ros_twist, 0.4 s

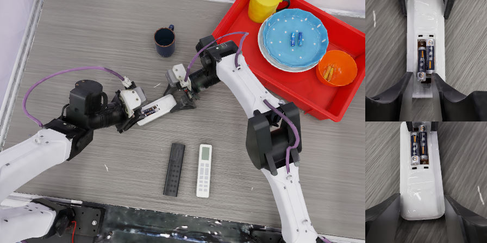R 366 66 20, -48 80 -34, 86 52 1, 49. L 317 143 42, 46 -67 -58, -83 -56 1, 21. Camera 145 1 756, 22 2 -98, 13 -99 0

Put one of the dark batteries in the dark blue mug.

right_twist: {linear: {x: 0.000, y: 0.000, z: 0.000}, angular: {x: 0.00, y: 0.00, z: 0.00}}
right_gripper: {position: 0.035}
left_twist: {linear: {x: 0.001, y: -0.001, z: 0.001}, angular: {x: 0.00, y: 0.00, z: 0.00}}
left_gripper: {position: 0.017}
